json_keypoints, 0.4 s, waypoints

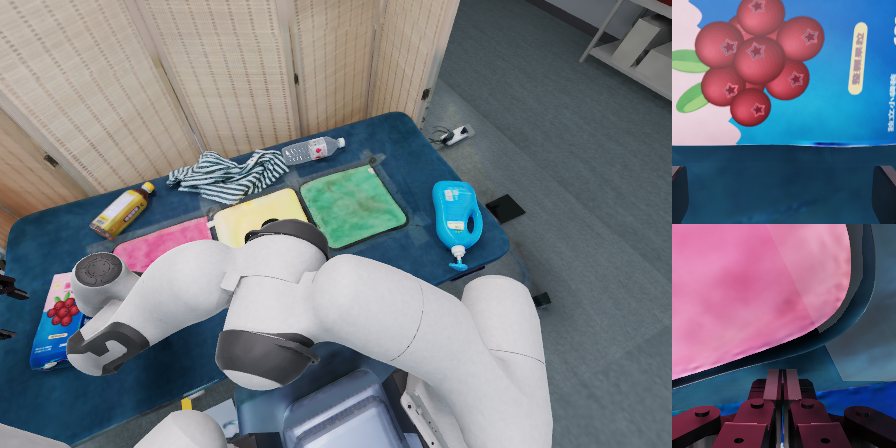R 445 466 26, 19 48 -86, -93 37 0, 1. L 478 614 98, -5 -14 -99, -99 14 3, 85. Camera 6 -4 817, 52 -19 -83, -36 -93 0
{"right": {"points": [422.0, 408.6, 129.0, 454.5, 461.7, 25.8, 434.6, 469.6, 25.8]}, "left": {"points": [484.0, 630.0, 216.9, 426.0, 620.8, 99.8, 529.9, 606.6, 96.4]}}

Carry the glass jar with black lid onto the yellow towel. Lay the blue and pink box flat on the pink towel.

{"right": {"points": [426.4, 413.8, 128.5, 458.5, 467.3, 25.5, 439.6, 474.8, 25.5]}, "left": {"points": [493.4, 648.4, 150.0, 439.1, 639.2, 31.1, 543.1, 624.1, 31.3]}}
